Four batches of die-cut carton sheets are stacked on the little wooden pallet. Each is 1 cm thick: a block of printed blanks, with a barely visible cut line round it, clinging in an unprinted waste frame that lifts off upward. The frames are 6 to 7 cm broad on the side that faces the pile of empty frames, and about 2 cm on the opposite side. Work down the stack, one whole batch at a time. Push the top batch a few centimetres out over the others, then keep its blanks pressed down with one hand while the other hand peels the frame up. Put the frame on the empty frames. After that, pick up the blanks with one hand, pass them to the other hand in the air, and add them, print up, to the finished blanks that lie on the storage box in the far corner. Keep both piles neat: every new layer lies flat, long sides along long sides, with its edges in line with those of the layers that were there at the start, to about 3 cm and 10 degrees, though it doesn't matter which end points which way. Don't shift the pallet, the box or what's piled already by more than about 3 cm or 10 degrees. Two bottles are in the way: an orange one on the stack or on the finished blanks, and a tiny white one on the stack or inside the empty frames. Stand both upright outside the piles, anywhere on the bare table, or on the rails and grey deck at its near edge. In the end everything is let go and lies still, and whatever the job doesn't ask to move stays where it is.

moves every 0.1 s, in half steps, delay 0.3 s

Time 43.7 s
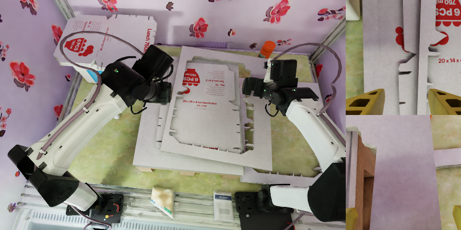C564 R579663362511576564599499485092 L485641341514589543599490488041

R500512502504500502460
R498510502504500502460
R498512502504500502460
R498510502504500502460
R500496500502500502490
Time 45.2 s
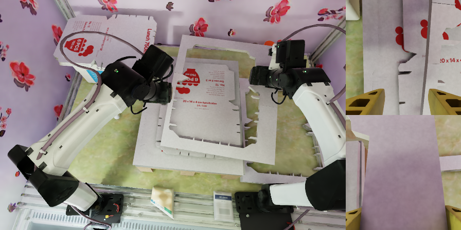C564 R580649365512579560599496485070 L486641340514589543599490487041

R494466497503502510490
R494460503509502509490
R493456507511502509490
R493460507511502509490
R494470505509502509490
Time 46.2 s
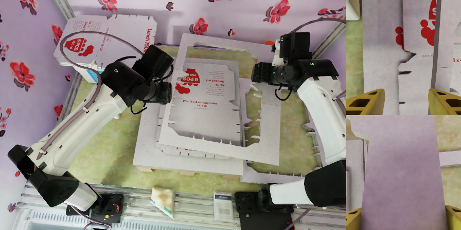C564 R579646363511582556599497484070 L486641340514589543599490487041

R500490498
R500490498
R500492498
R498496500
hold
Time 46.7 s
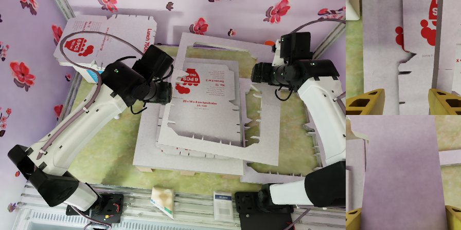C564 R579646362510582556599499484070 L486641340514589543599490487041

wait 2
R508502499
R516502500
R542504496500496500490
R564508495
R582512491500492498490
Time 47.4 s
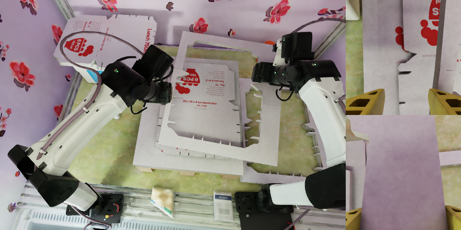C564 R579645362510582557599499484070 L486641340514589543599490487041

R586518493498490496490
R578524494498488496490
R574528496498484496490
R572530498498484498490
R574532500496482498490
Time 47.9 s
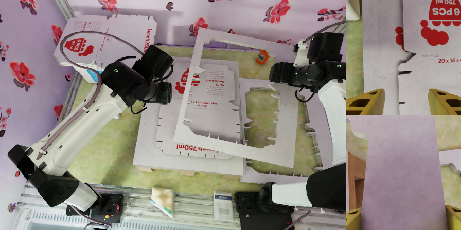C564 R595643360511581557598501481070 L486641340514589543599490487041

R579536502496484500490 L502504502
R579540506494482501490 L502508502
R582542511494482501490 L504512502
R582540513494482501490 L508522503500502500507
R581538509494482503490 L513526507502502498507
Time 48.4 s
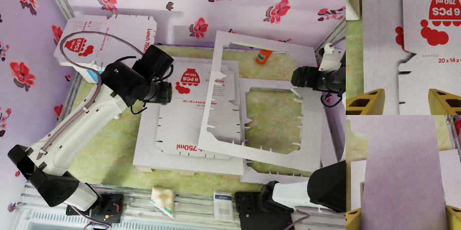C564 R612643357511580559598500482070 L485641340514589543599490487041

R581540507494482505490 L515530510
R579544504492482505490 L519530512506502495506
R576550498491484507490 L524528514507502493506
R572554494487484509490 L526526513509502493500
R559580490487484511490 L528528513509502493506
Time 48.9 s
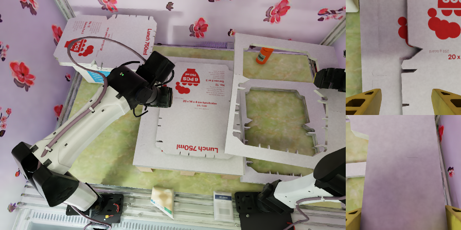C564 R632643357511578561599498485070 L485648340512591539599493488048

R549604485485484512490 L530528513509502493505
R525608485485486514490 L528518515509502493500
R507624489487486511490 L524510516509500493500
R493640489489488511490 L522506516509500493500
R487640489489490511490 L517506512507500493500
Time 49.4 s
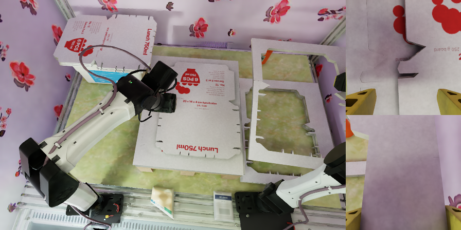C564 R648645355512578562599495488070 L487657340512591539599493486058

R490632485491492507490 L515504510506500495500
R497620488494494503490 L513498509506500495500
R499608488496496502490 L513494509506500495500
R496612484494496503490 L513496509506500495500
R496618482494496501490 L511496507
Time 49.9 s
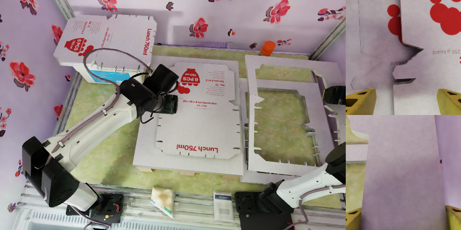C564 R648663353508580559600497491070 L488659340514590540599492486058

R494600485494496503490 L511496507
R494596483494496505490 L511496505
R494590485496496504490 L507496505
R494600483499496506490 L504498504
R488608481499496510490
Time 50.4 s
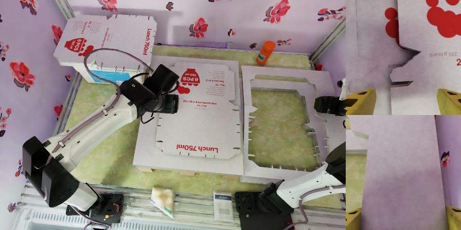C564 R648675352510579561599494492070 L489659341515590542598491485058

R484610484501494510490
R485608488503494510490
R485592490501494508523
R487574491499494508523
R489558493499494506520
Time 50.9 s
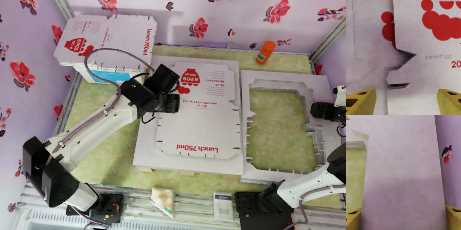C564 R648683350512576564599493491070 L490659341516589543598490485058

R486566483491496507500
R485576475485498510500
R483580472481498512500
R483580472481498512500
R483566476485498510500
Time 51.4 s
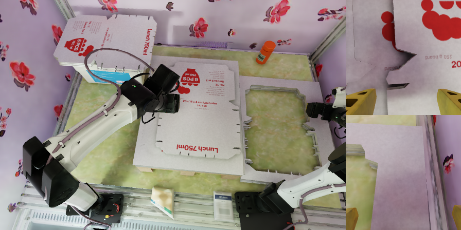C564 R649683353511570571599492492091 L490659341516589543598490485058

R488516483494498499500
R497470492505500487500
R504444498510500483500
R504442498510500485500
R511432505512502483500
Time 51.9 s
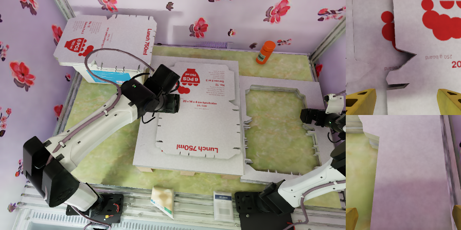C564 R646693349507574566600497493091 L490659341516589543598490485058

R511430507514500480500
R511432507514500480500
R511434507512500483500
R511436507512502483500
R511438507512502483500
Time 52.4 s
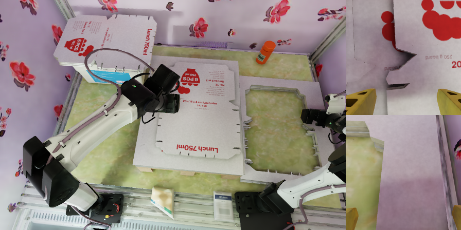C564 R645689348509572569600493493091 L490659341516589543598490485058

R511440505512502483500
R511440507512502485500
R511444507510502485500
R511450505509502487500
R509454505509502487500
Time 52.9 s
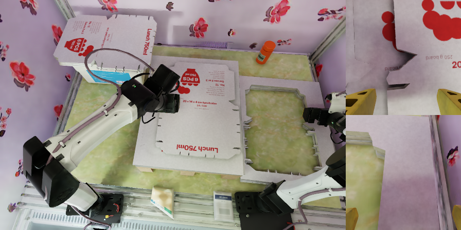C564 R646684348512569571599489493091 L490659341516589543598490485058

R509458505507502489500
R509458505507502489500
R509456505507502489500
R509462505507502489500
R508474503505502491500
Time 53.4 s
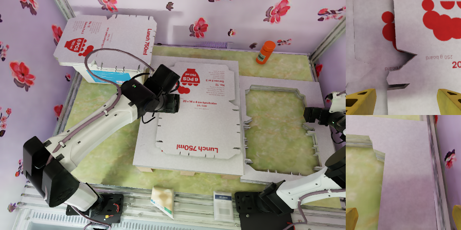C564 R646683349513568572599488493091 L490659341516589543598490485058

R506492501
hold
R502504500
R500504500
R498504500
